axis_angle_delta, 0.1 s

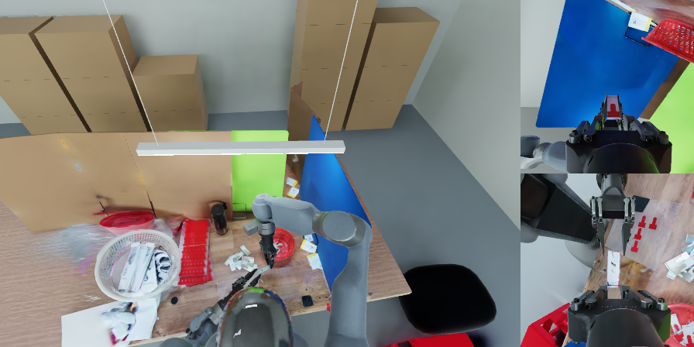R 404 -35 203, -38 -11 -92, 76 53 -38, 21. L 367 19 202, 64 -69 34, 76 52 -39, 34. Camera -73 -11 1296, 68 3 -73, 4 -100 0

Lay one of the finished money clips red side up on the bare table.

right rotation: -0.47 -0.88 -0.10 0.1; gripper: 0.0
left position: 0.4 -0.6 -0.1; rotation: -0.70 0.32 -0.64 0.7; gripper: 3.4
